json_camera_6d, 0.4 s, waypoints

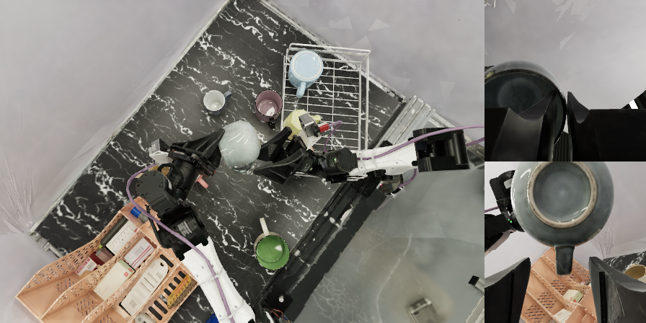R 34 -4 750, -86 -24 -46, -21 -64 74, 60. L -51 -59 686, 41 -86 31, -41 -48 -78, 7. Camera 1057, 0 -13 -99
{"right": {"position": [0.034, -0.004, 0.750], "rotation": [0.471, -0.731, -0.493, -0.213, -0.637, 0.741], "gripper": 0.060}, "left": {"position": [-0.051, -0.059, 0.686], "rotation": [-0.813, -0.192, 0.550, -0.413, -0.476, -0.777], "gripper": 0.007}}

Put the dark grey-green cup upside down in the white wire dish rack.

{"right": {"position": [0.013, -0.003, 0.743], "rotation": [0.472, -0.752, -0.461, -0.263, -0.619, 0.740], "gripper": 0.060}, "left": {"position": [-0.050, -0.058, 0.684], "rotation": [-0.815, -0.196, 0.546, -0.410, -0.471, -0.781], "gripper": 0.000}}
